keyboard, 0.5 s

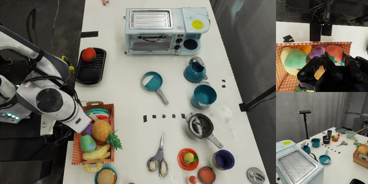R -253 801 274, -4 98 18, -9 -19 98, 41. Camera 919, 0 89 45, 100 0 0

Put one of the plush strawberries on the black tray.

> a10 r40 w118 k5 q19 j1 x40
